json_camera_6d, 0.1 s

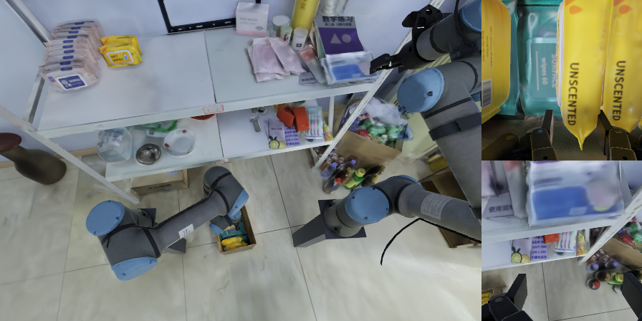R 465 -290 717, -1 -5 100, 100 -4 1, 87. L -36 429 1532, 0 44 90, -30 -86 42, 41. Camera 1691, 0 -45 -89
{"right": {"position": [0.465, -0.290, 0.717], "rotation": [-0.043, -0.998, -0.049, 0.999, -0.044, 0.009], "gripper": 0.087}, "left": {"position": [-0.036, 0.429, 1.532], "rotation": [-0.955, 0.266, -0.131, -0.296, -0.856, 0.423], "gripper": 0.041}}

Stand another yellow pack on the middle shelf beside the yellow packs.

{"right": {"position": [0.465, -0.290, 0.716], "rotation": [-0.043, -0.998, -0.049, 0.999, -0.044, 0.009], "gripper": 0.087}, "left": {"position": [-0.051, 0.435, 1.530], "rotation": [-0.962, 0.245, -0.121, -0.273, -0.860, 0.432], "gripper": 0.040}}
